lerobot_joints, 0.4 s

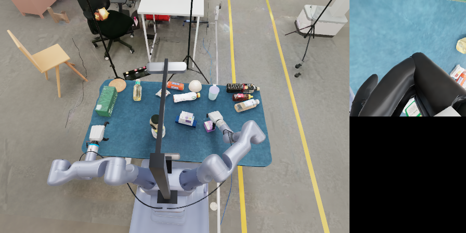R joints 44 -66 3 -90 -54 41 -22, 438 -297 70, -10 32 -94, 95 31 0, 94, tips -25 76 135, -35 157 140, -32 79 89, -45 82 71, -59 81 57. L joints -3 -66 -5 -92 90 82 6, 321 416 173, 45 -28 -85, 88 -5 48, 93, tips -1 76 137, 13 156 144, 18 81 91, 33 83 75, 50 82 65. Camera -190 -37 1274, 50 0 -87, 0 -100 0
{"right_j1.pos": 44.3, "right_j2.pos": -66.2, "right_j3.pos": 3.2, "right_j4.pos": -89.6, "right_j5.pos": -53.6, "right_j6.pos": 40.6, "right_j7.pos": -21.6, "right_grip.pos": 94, "right_thumb_x.pos": -24.5, "right_thumb_y.pos": 75.6, "right_thumb_z.pos": 135.2, "right_index_x.pos": -35.2, "right_index_y.pos": 156.8, "right_index_z.pos": 140.1, "right_middle_x.pos": -32.4, "right_middle_y.pos": 79.3, "right_middle_z.pos": 89.4, "right_ring_x.pos": -45.0, "right_ring_y.pos": 81.8, "right_ring_z.pos": 71.1, "right_little_x.pos": -59.5, "right_little_y.pos": 81.1, "right_little_z.pos": 56.9, "left_j1.pos": -3.1, "left_j2.pos": -65.9, "left_j3.pos": -5.5, "left_j4.pos": -91.5, "left_j5.pos": 89.5, "left_j6.pos": 81.7, "left_j7.pos": 6.3, "left_grip.pos": 93, "left_thumb_x.pos": -1.4, "left_thumb_y.pos": 75.6, "left_thumb_z.pos": 137.5, "left_index_x.pos": 12.5, "left_index_y.pos": 155.9, "left_index_z.pos": 144.1, "left_middle_x.pos": 17.7, "left_middle_y.pos": 80.7, "left_middle_z.pos": 90.8, "left_ring_x.pos": 32.7, "left_ring_y.pos": 83.0, "left_ring_z.pos": 75.0, "left_little_x.pos": 49.5, "left_little_y.pos": 81.6, "left_little_z.pos": 65.0}

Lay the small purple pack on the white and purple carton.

{"right_j1.pos": 42.6, "right_j2.pos": -71.0, "right_j3.pos": 2.8, "right_j4.pos": -83.6, "right_j5.pos": -57.9, "right_j6.pos": 40.7, "right_j7.pos": -18.9, "right_grip.pos": 100, "right_thumb_x.pos": -24.5, "right_thumb_y.pos": 76.1, "right_thumb_z.pos": 135.0, "right_index_x.pos": -35.3, "right_index_y.pos": 156.3, "right_index_z.pos": 140.2, "right_middle_x.pos": -32.4, "right_middle_y.pos": 79.3, "right_middle_z.pos": 89.4, "right_ring_x.pos": -45.0, "right_ring_y.pos": 81.8, "right_ring_z.pos": 71.1, "right_little_x.pos": -59.5, "right_little_y.pos": 81.1, "right_little_z.pos": 56.9, "left_j1.pos": -3.1, "left_j2.pos": -65.9, "left_j3.pos": -5.5, "left_j4.pos": -91.5, "left_j5.pos": 89.5, "left_j6.pos": 81.7, "left_j7.pos": 6.3, "left_grip.pos": 97, "left_thumb_x.pos": -1.5, "left_thumb_y.pos": 75.8, "left_thumb_z.pos": 137.4, "left_index_x.pos": 12.5, "left_index_y.pos": 155.6, "left_index_z.pos": 144.2, "left_middle_x.pos": 17.7, "left_middle_y.pos": 80.7, "left_middle_z.pos": 90.8, "left_ring_x.pos": 32.7, "left_ring_y.pos": 83.0, "left_ring_z.pos": 75.0, "left_little_x.pos": 49.5, "left_little_y.pos": 81.6, "left_little_z.pos": 65.0}
